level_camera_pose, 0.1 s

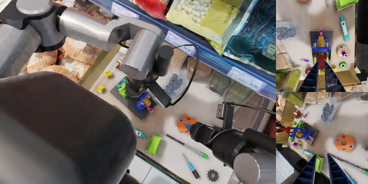R 175 719 128, -37 79 49, 86 49 -13, 24. L 7 716 257, 1 100 -1, -68 0 -74, 12. Camera 886, 0 94 33, 100 0 0
R544680282463579549586549487024 L502679314501600499432500426012

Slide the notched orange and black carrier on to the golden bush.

R544680282463579549586549486023 L502680314501600499432500426000
